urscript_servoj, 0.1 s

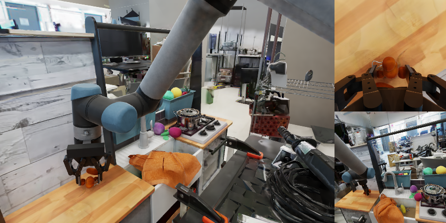R joints -173 -31 85 -148 -86 219, 690 243 144, 7 8 -99, 52 85 10, 48. Camera 181 459 550, 61 -72 -34, -76 -65 0
servoj([-3.0111, -0.5437, 1.4780, -2.5805, -1.5046, 3.8208])
rq_move(112)

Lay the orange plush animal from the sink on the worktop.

servoj([-3.0123, -0.5357, 1.4756, -2.5913, -1.5039, 3.8200])
rq_move(211)
